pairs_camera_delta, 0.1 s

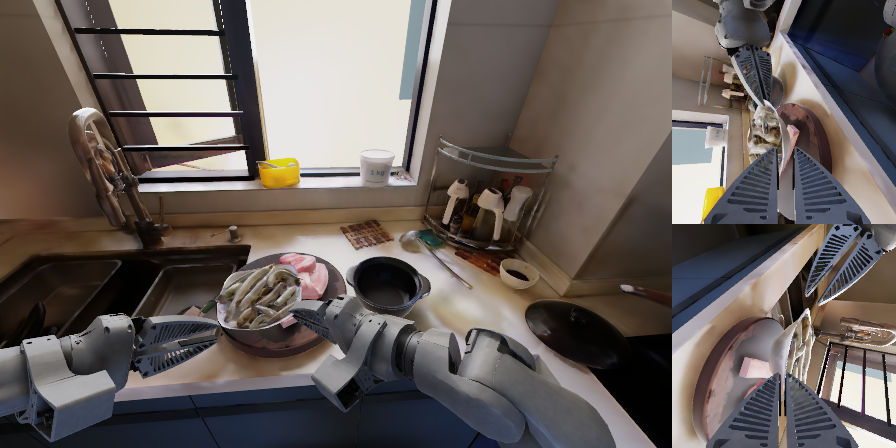R -74 168 521, -69 1 72, -40 -84 -37, 5. L -221 190 472, 63 7 77, -21 97 8, 19. Base. Camera 580, 1 -84 -54

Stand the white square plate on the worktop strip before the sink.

R: position x=+0 y=+0 z=+0 rotation rx=+0.0 ry=+0.0 rz=+0.0 grip=-5 | L: position x=+3 y=+0 z=+5 rotation rx=+0.2 ry=+0.2 rz=+0.1 grip=-8 | base forward=+0 left=+0 turn_left=+0.0
